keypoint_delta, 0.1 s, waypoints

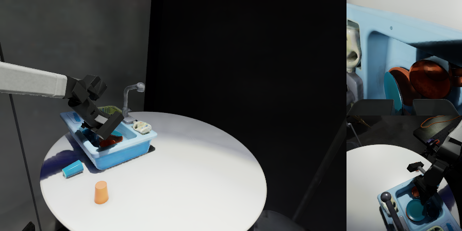R -239 327 595, 30 81 49, -44 58 -68, 1. Camera 431, 5 36 93, 99 -13 0

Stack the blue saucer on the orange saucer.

R502508504498504496502498503
